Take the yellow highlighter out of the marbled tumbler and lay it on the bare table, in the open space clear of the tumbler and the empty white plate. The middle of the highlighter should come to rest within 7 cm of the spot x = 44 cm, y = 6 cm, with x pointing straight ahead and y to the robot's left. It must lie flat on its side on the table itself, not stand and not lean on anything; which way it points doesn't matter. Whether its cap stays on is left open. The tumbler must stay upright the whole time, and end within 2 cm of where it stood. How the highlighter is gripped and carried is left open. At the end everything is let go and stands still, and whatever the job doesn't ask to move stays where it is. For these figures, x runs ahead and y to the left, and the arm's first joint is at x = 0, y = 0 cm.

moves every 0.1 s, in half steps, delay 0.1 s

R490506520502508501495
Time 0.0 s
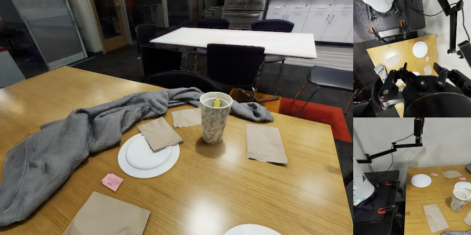C537 R556499293495598479433481428088e665400258

R481510540504518500495
R468520565506530501487
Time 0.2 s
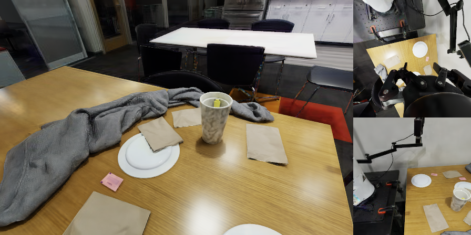C537 R556499294494598480432481430082e664400259

R461528584509536500491
R462526582508534497494
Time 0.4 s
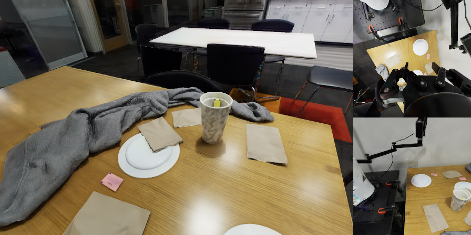C537 R554501298491598482426482435073e662399260

R459530584509536495492
R455532587509536495491
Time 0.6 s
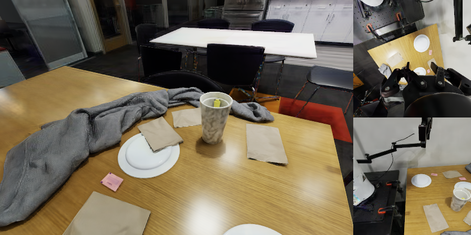C537 R552504304490598484421483442072e658398261

R457532579509534495493
R456538581509534495491
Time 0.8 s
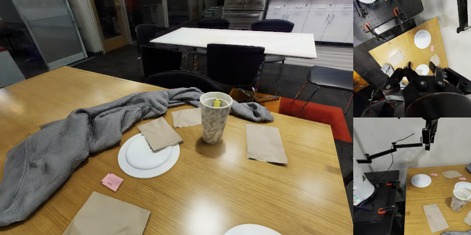C537 R549506309490599487416484448065e654398263

R455542583509536495491
R458540577509534495491
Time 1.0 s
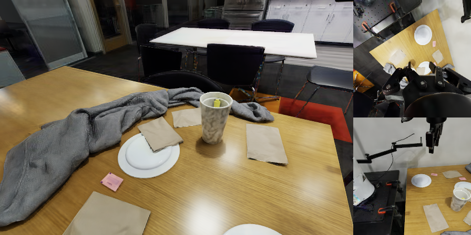C537 R547509314489599490412486456057e649397266

R458546577509536495490
R457550579509538495492
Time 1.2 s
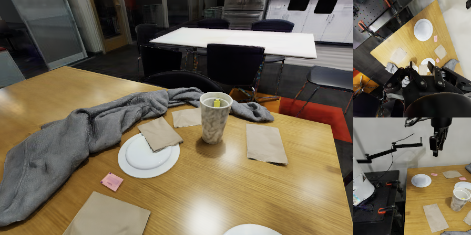C537 R545513319489599492408487463053e645397268

R460548574509534495494
R458554573509534495491
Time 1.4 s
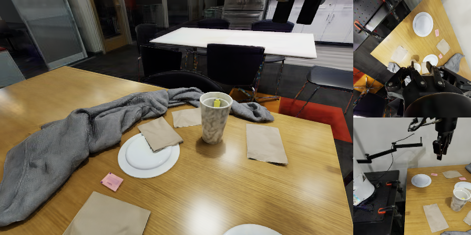C537 R542517324490599495405489471047e640398271

R457558575509536495491
R460554569507534495494
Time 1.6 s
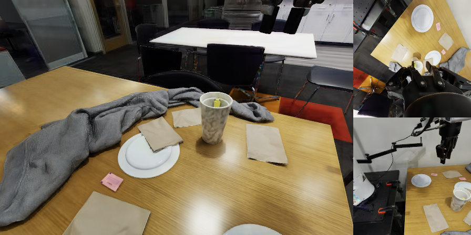C537 R540521328490600498403490479038e635399275

R460560569507536495492
R459564571507538495492
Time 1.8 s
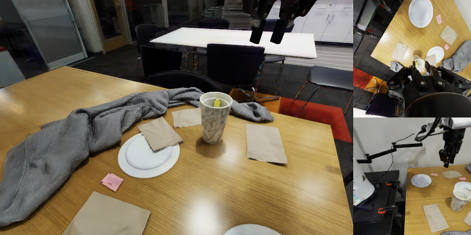C537 R538525332492600500401492487038e630400278

R462558564507534495492
R462564564507536495500
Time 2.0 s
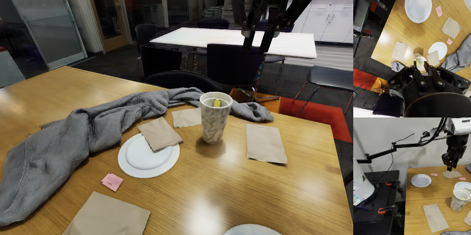C537 R536530336493600502400493496030e626402282

R464568565507538495500
R469558558507534495500
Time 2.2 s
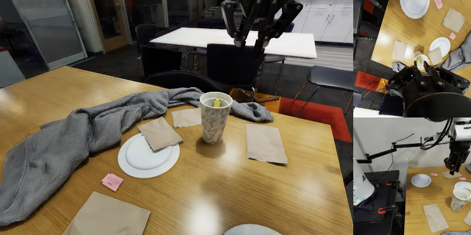C537 R535535339495600504400495505030e621404285

R469560554507534495500
R469558549507534495500
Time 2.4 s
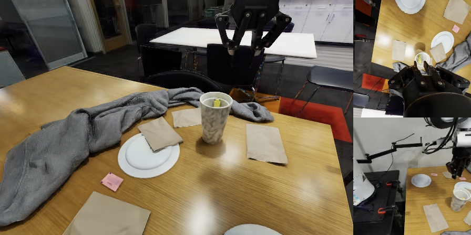C537 R534540343497600505401497514030e617406288

R470554543507532495500
R473542533506524496500
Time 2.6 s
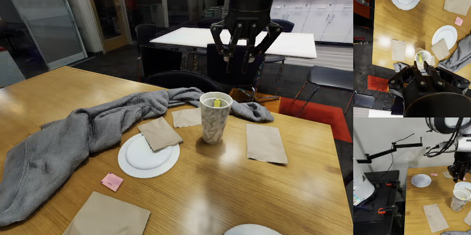C537 R533544345499600506402498522030e613409291

R474536530506520496500
R478530527505518498500
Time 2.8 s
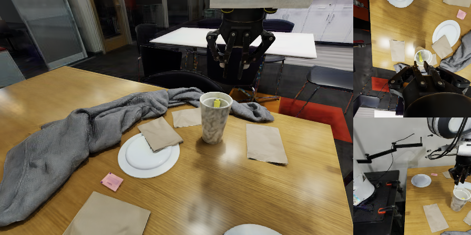C537 R532547346501600507404499527030e610411292

R481524526505516498500
R484522523505514498500
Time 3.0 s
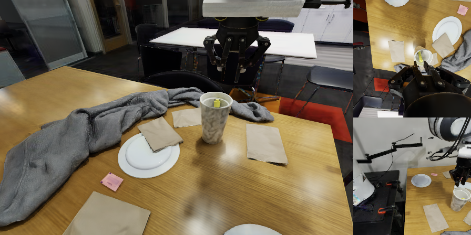C537 R531549347502600507405499531030e608412293

R485520522505514498500
R486518520505512498500
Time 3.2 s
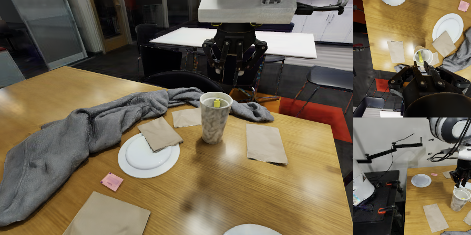C537 R531551348502600507406500534030e607413294

R486516520505512498500
R486516520505512498500
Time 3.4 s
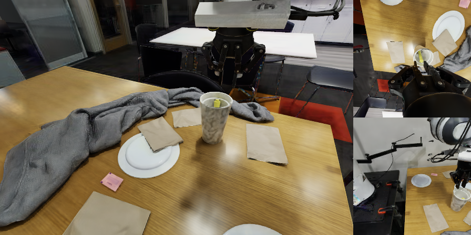C537 R531553349503600508407500536030e606414294

R486512520505508498500
R488506516505506498500
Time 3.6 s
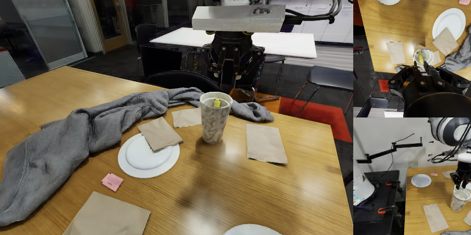C537 R530554349504600508408501538030e605415295

R489502514
R491498514
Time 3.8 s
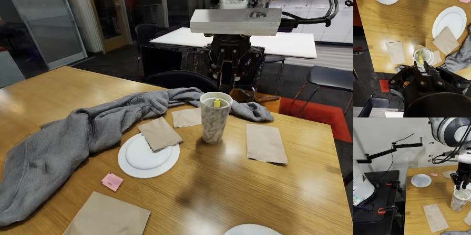C537 R530554349504600508408501539030e604415295

R491498514
R492498512
